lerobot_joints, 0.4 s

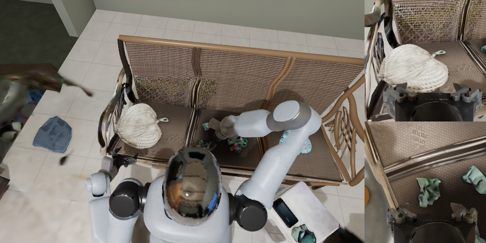R joints -123 -68 53 110 102 -21 -6, 416 -117 102, 9 20 -98, 92 -39 0, 90. L joints 114 -82 -73 -135 -14 35 44, 303 333 153, 79 -20 -57, -23 -97 2, 102. Camera -124 23 1285, 49 3 -87, 10 -99 2
{"right_j1.pos": -123.0, "right_j2.pos": -67.9, "right_j3.pos": 52.6, "right_j4.pos": 109.7, "right_j5.pos": 101.6, "right_j6.pos": -21.0, "right_j7.pos": -6.0, "right_grip.pos": 88, "left_j1.pos": 113.6, "left_j2.pos": -81.6, "left_j3.pos": -73.2, "left_j4.pos": -135.4, "left_j5.pos": -13.8, "left_j6.pos": 34.8, "left_j7.pos": 43.8, "left_grip.pos": 100}

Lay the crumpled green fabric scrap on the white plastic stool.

{"right_j1.pos": -129.3, "right_j2.pos": -71.1, "right_j3.pos": 53.0, "right_j4.pos": 106.0, "right_j5.pos": 103.2, "right_j6.pos": -18.8, "right_j7.pos": -2.8, "right_grip.pos": 87, "left_j1.pos": 113.6, "left_j2.pos": -81.6, "left_j3.pos": -73.2, "left_j4.pos": -135.4, "left_j5.pos": -13.8, "left_j6.pos": 34.8, "left_j7.pos": 43.8, "left_grip.pos": 100}
